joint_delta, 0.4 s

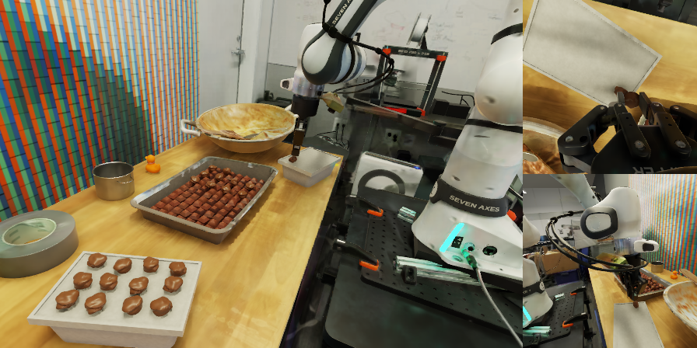R joints -17 4 -1 -150 1 156 -36, 417 -141 109, 2 0 -100, -28 96 -1, 23. Camera 194 665 417, 34 -83 -44, -90 -42 11

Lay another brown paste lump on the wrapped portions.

R586618546668474440652499
